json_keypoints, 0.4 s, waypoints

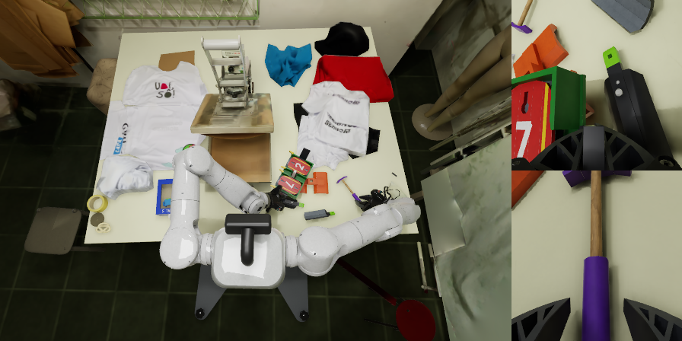R 269 -557 16, 36 50 -79, 55 -80 -24, 39. L 258 -151 101, 24 -62 -74, -73 39 -56, 10. Camera -15 -31 1343, 32 2 -95, 2 -100 -1
{"right": {"points": [225.1, -616.8, 110.6, 252.4, -533.7, 23.2, 285.3, -580.8, 8.8]}, "left": {"points": [229.2, -76.8, 190.1, 247.5, -145.5, 92.4, 269.4, -157.1, 109.2]}}

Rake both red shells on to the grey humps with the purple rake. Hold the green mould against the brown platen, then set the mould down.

{"right": {"points": [225.3, -616.8, 110.6, 252.2, -533.3, 23.4, 285.6, -581.2, 8.6]}, "left": {"points": [223.7, -62.1, 193.7, 239.3, -135.3, 99.4, 252.9, -144.4, 110.8]}}
